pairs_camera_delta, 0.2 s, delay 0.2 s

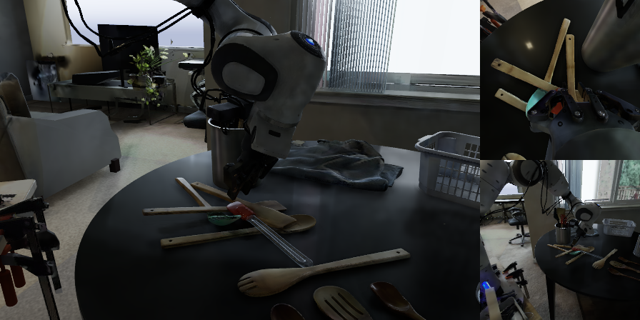R -2 66 794, -33 73 60, 71 -23 66, 34. Camera 373, 0 -94 -34

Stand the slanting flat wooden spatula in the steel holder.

position x=-8 y=+14 z=+14 rotation rx=+0.3 ry=+0.1 rz=-0.2
